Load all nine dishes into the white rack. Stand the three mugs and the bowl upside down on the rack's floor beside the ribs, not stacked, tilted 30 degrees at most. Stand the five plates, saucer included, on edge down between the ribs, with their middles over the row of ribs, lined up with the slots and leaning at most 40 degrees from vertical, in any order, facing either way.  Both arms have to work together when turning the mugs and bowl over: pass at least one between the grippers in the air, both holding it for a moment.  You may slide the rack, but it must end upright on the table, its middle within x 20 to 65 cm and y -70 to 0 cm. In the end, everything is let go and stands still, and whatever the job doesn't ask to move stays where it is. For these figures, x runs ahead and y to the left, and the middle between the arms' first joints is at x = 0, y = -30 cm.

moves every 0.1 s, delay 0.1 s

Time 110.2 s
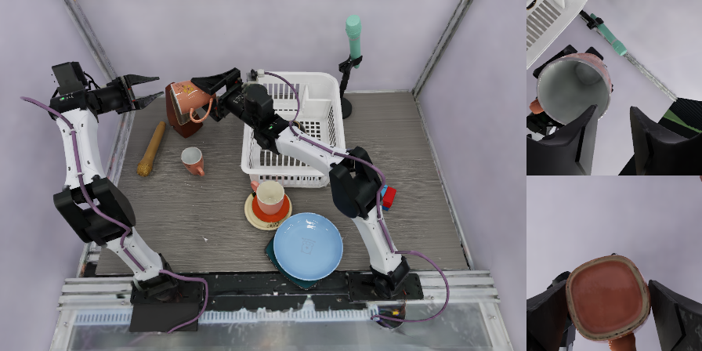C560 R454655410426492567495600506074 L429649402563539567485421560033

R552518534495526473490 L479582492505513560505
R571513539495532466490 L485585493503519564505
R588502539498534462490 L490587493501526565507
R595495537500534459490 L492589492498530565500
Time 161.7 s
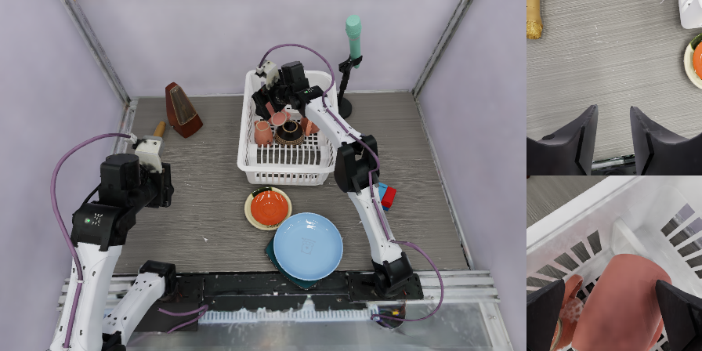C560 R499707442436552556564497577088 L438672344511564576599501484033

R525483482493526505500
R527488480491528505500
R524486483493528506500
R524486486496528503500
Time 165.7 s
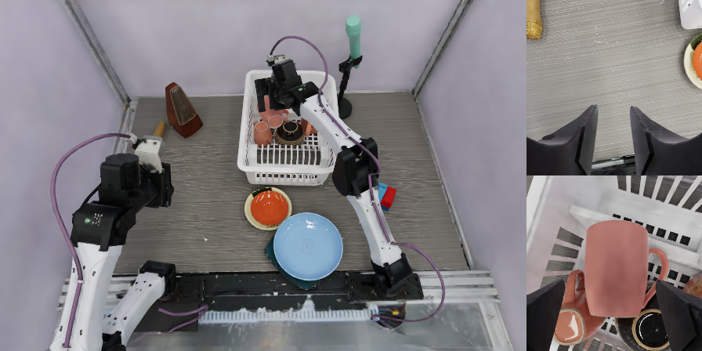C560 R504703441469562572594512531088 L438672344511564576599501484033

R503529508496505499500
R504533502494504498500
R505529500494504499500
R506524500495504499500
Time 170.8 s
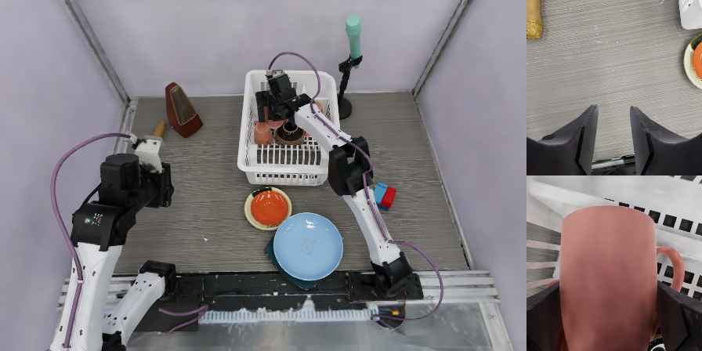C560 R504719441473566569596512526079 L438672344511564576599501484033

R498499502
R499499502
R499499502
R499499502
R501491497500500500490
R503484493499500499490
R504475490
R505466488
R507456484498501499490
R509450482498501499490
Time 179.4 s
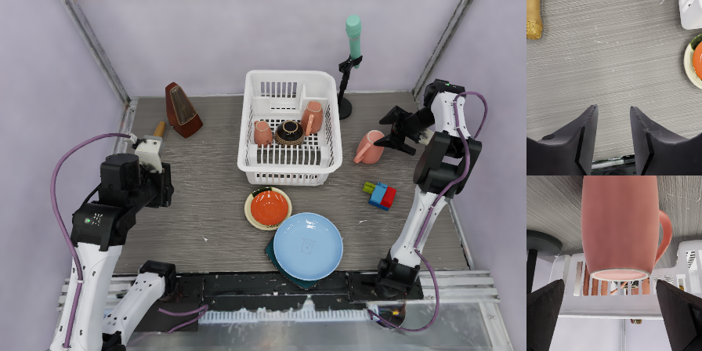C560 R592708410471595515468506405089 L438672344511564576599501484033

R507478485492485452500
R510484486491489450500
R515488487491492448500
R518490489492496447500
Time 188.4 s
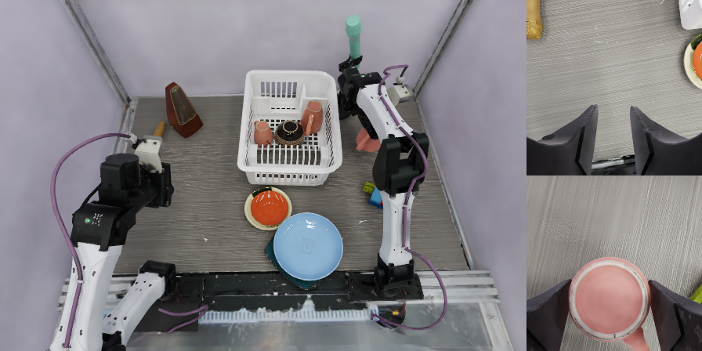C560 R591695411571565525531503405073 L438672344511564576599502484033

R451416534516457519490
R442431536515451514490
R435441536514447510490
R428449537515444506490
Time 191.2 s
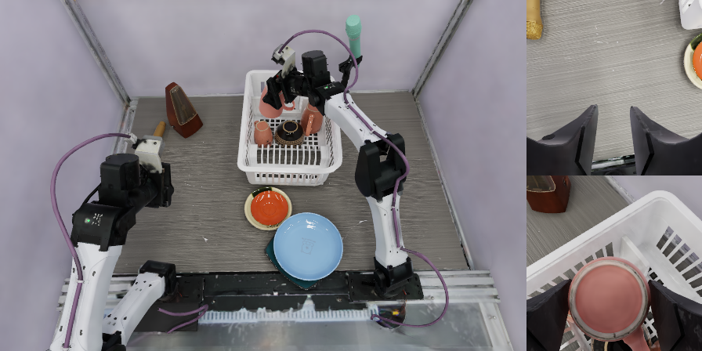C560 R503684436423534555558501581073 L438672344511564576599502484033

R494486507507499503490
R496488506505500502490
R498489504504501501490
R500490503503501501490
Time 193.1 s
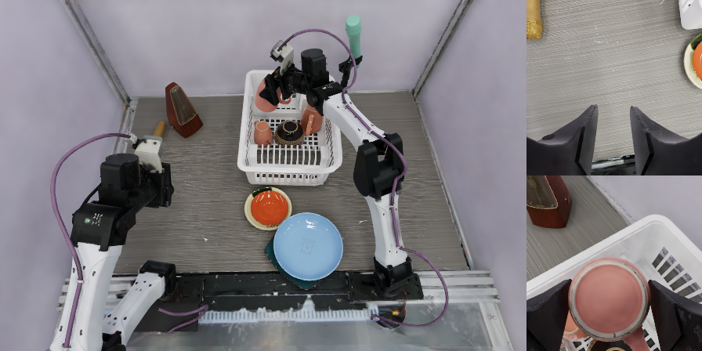C560 R501681438422529556557497582073 L438672344511564576599502484033

R500520502499500496490
R499527503498499497490
R498533503497499497490
R497541504496499496490
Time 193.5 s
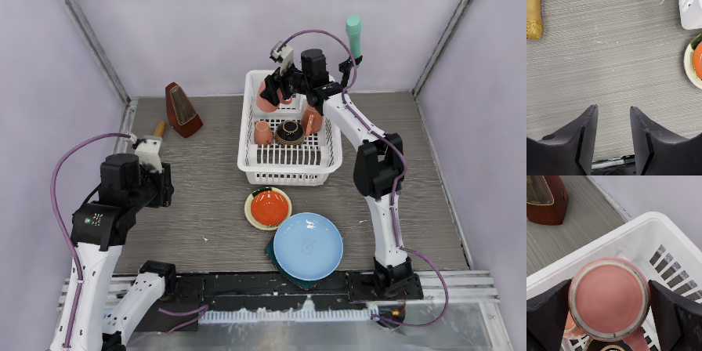C560 R501682438423530556558495582073 L438672344511564576599502484033

R497549505495499496490
R496555506494499495490
R496556506494500495490
R496554505494500495490
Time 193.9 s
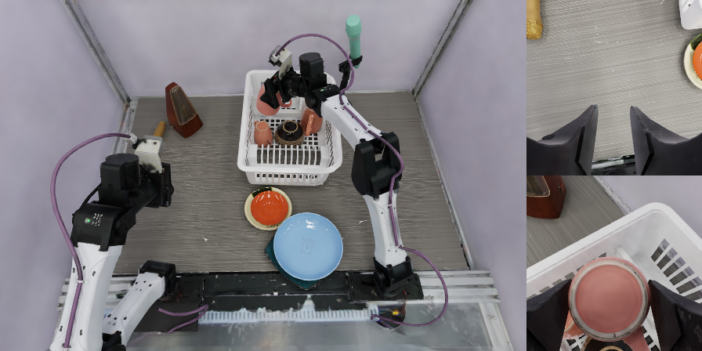C560 R501688439424533555558496582073 L438672344511564576599502484033

R495551504494499495490
R494545504495499496490
R493541505496499496490
R494530504497499497490
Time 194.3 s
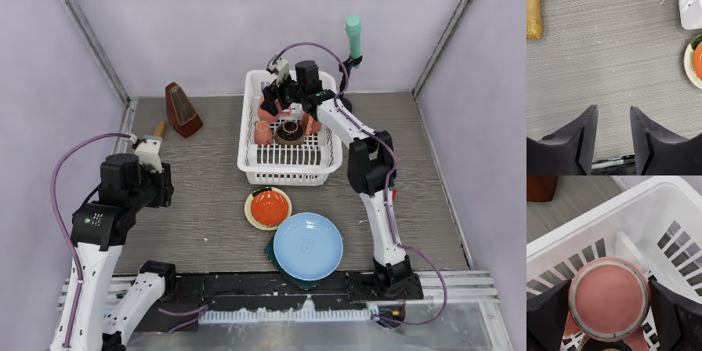C560 R500701440425539554558498582073 L438672344511564576599502484033

R495519503
R496511501
R497510501
R497511500
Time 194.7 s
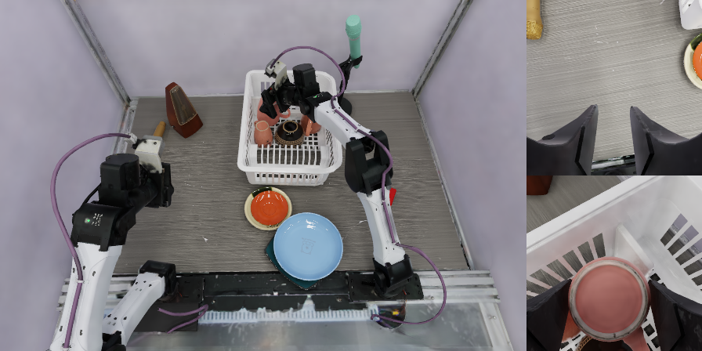C560 R500702441426539554558498582073 L438672344511564576599502484033

R498513500
R498513499
R498513499
R499509498
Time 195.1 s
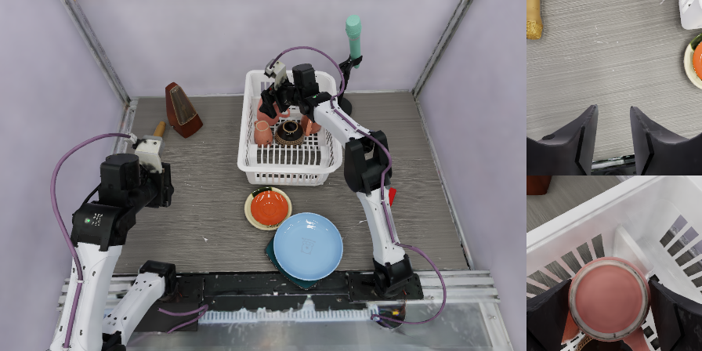C560 R499705441426540553557498582073 L438672344511564576599502484033

R499503499
R500498500
R500496500
R500497500
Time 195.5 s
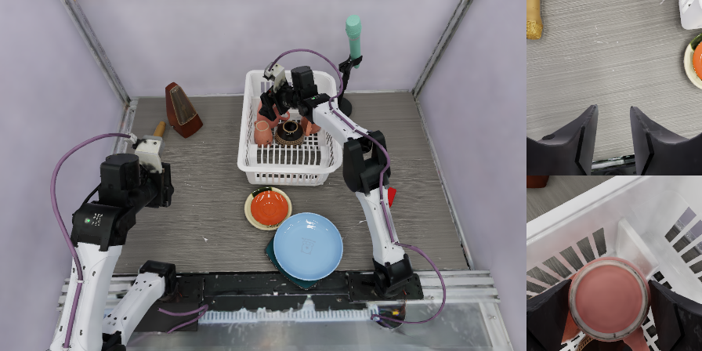C560 R499706441426542553557498582073 L438672344511564576599502484033

R500497500
R500497500
R500497500
R500497500
R500497500
R500498500
R499504502499501499490
R499511503498502498490
R498518503496502496490
R498528501494503494490
R498533500492502493490
R498533499492502492490
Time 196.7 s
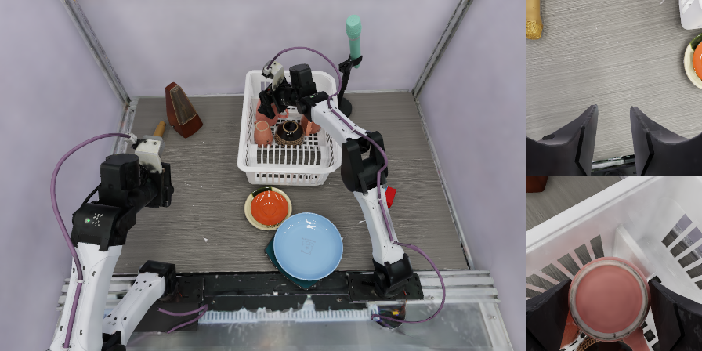C560 R498706442426542553558498582073 L438672344511564576599502484033

R497526502494502494490
R497518503496502495490
R499513502497501496490
R500512501498501497490
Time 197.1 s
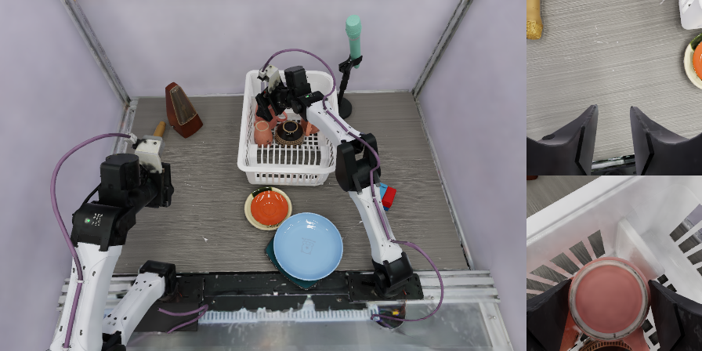C560 R497711443428547551558499582073 L438672344511564576599502484033

R502511500499501497490
R502511500
R502511500499501498514
R502511500499502498508
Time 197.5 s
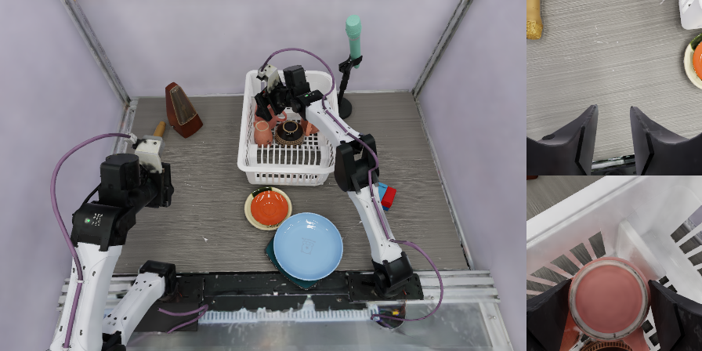C560 R496711443428548551557499582073 L438672344511564576599502484033

R502511500499502498507
R503513499497502498500
R503514497496501498500
R503514496496501498500
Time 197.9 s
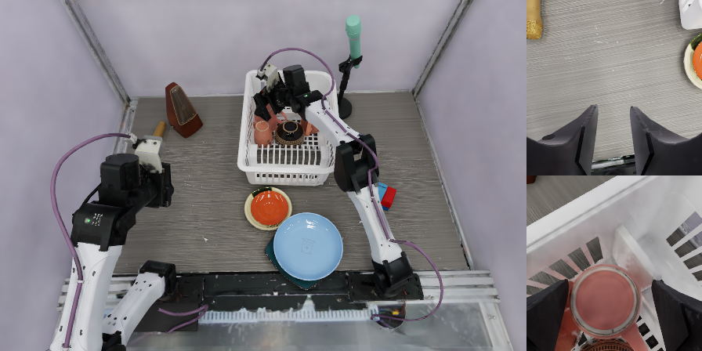C560 R496710444429547553558497581080 L438672344511564576599502484033

R503514496496501498500
R503514496496501498500
R503511497497500499500
R502507498
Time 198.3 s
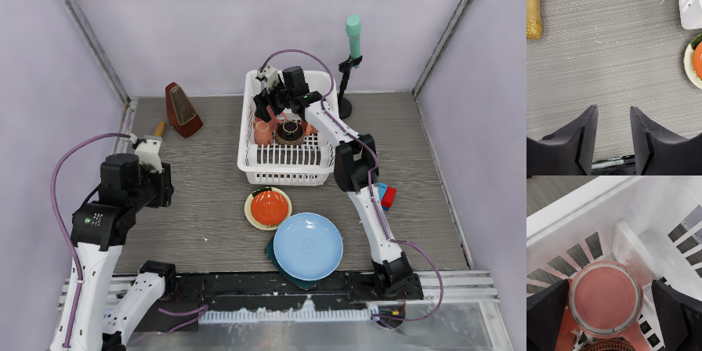C560 R496712444430548553559497581080 L438672344511564576599502484033

R501504498
R500502498
R500502498
R500502498
R500502498
R499502498
R499502498
R499502498
R499502498
R500502498
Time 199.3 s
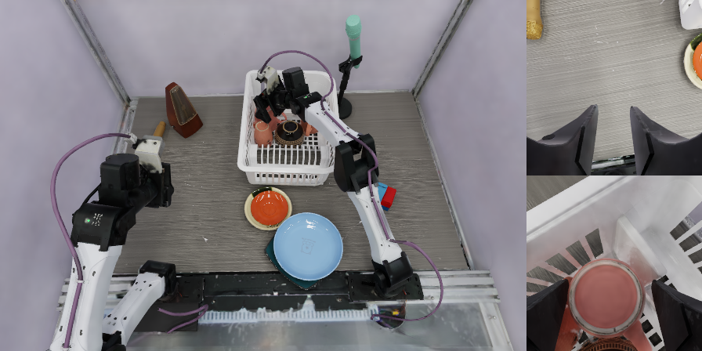C560 R496713444430549552558498581080 L438672344511564576599502484033

R500502499
R500502499
R505493495498500499500
R511485492497500498500
R516476487495501498500
R520467481492502498500
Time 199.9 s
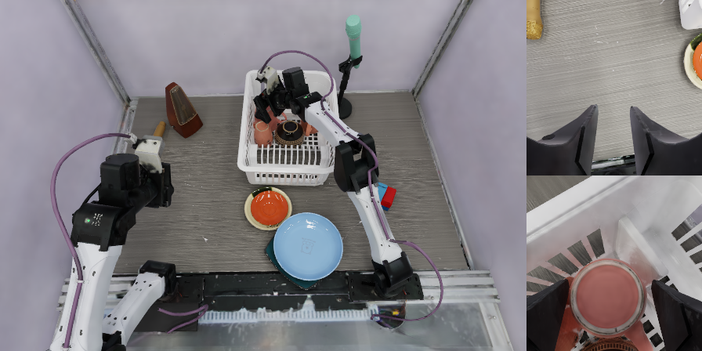C560 R496713443430549551558498581080 L438672344511564576599502484033

R515459465487505496500
R509452452483507496500
R497444436481508495500
R488441426481510494500
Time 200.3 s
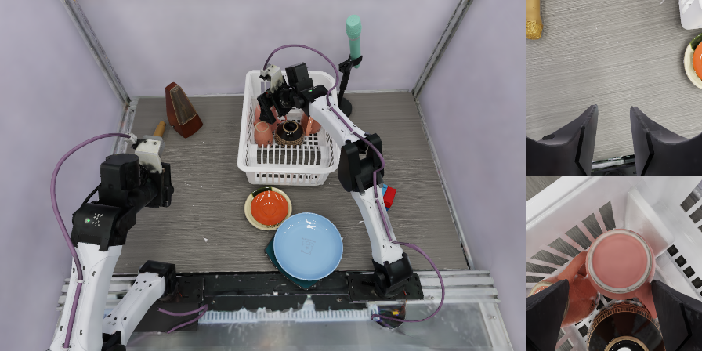C560 R501707433434561544561509578080 L438672344511564576599502484033

R479442418483509492491
R477441418486509492491
R482444420489509490487
R487449423491509489493
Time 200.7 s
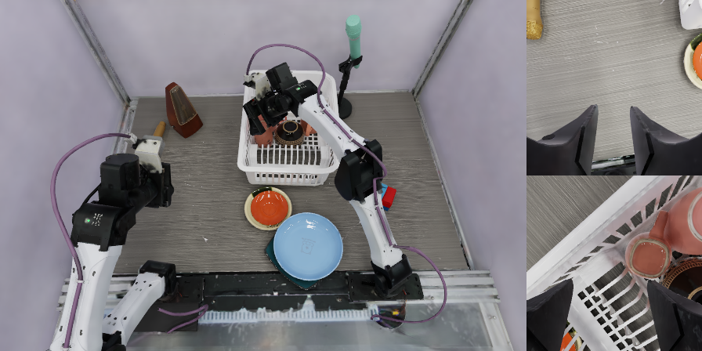C560 R491698406442575531564519575070 L438672344511564576599502484033

R491456423493509488488
R493461422494508487492
R494467422496508486488
R494470424499508486493
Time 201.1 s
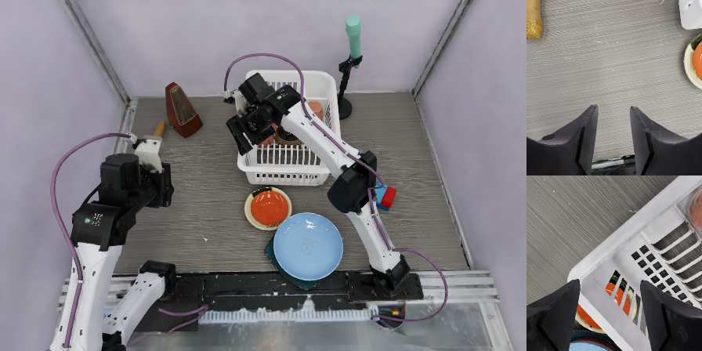C560 R485693384452585523567518572058 L438672344511564576599502484033

R498481427501510484489
R501490429503511481493
R513506440508516476487
R525522450511520470491
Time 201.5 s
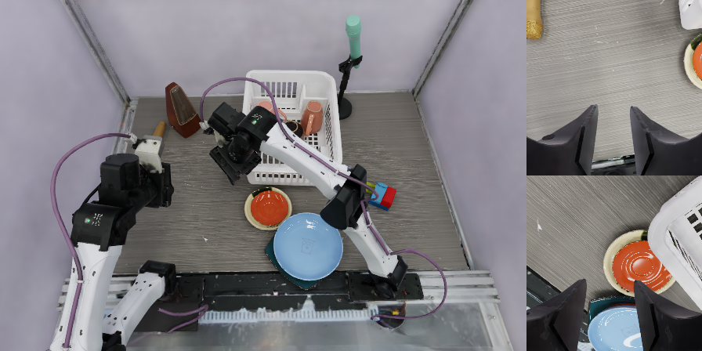C560 R480694355471594519570508571045 L438672344511564576599502484033

R538536472518522465484
R544540491526522463489
R539539507535514464489
R531540513540505463495
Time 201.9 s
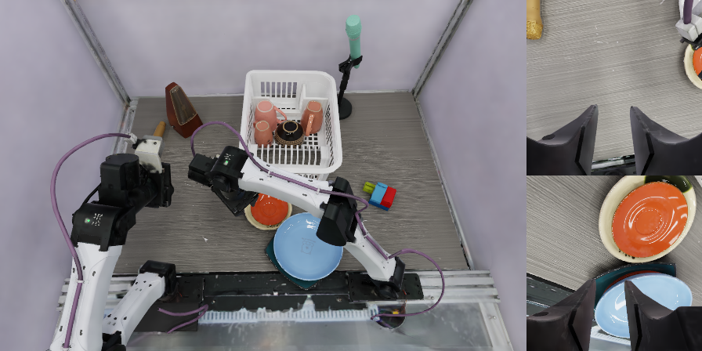C560 R489708342508594532575473561028 L438672344511564576599502484033

R498530512545494474500
R465517505547485486500
R460507502539483497500
R466501504531486504500
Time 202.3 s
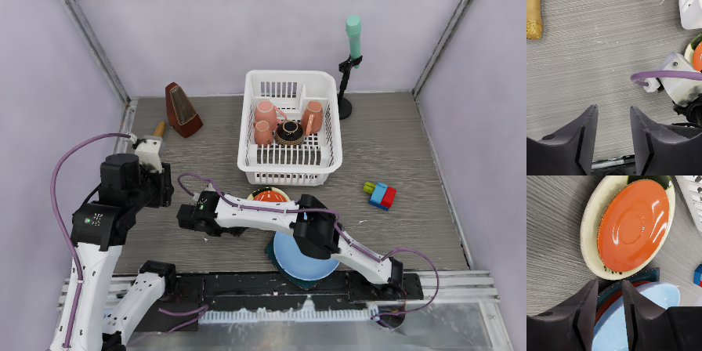C560 R488721340524578558559441555025 L438672344511564576599502484033

R488496515521493504500
R506493525516499501500
R507484525513501502500
R502476522511500504500
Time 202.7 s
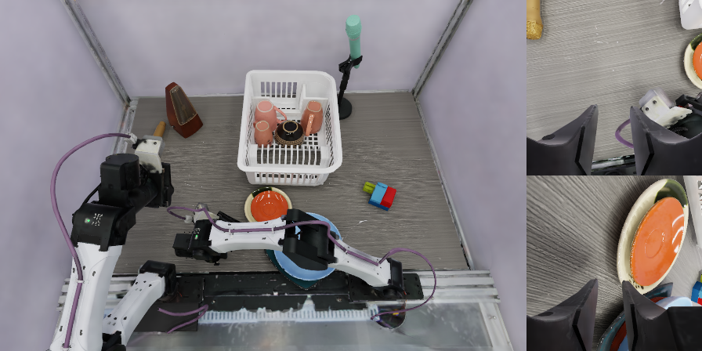C560 R485730339520569569552433552025 L438672344511564576599502484033

R497470518511499505500
R496469515510499505500
R497470514510499504500
R498471513510499503500
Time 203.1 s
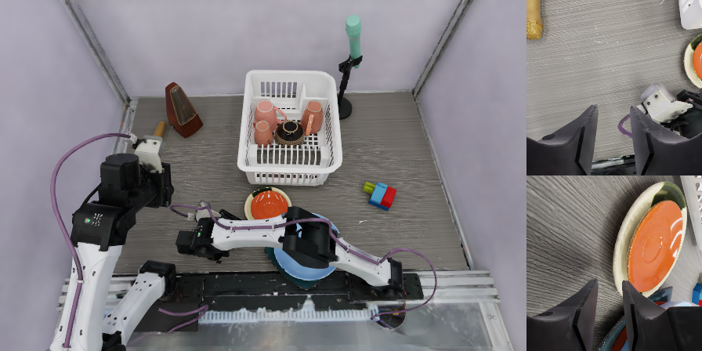C560 R485729340518569570553433551025 L438672344511564576599502484033

R498474512509499503500
R499480510507500502500
R500490507505500500500
R501498505503500499500
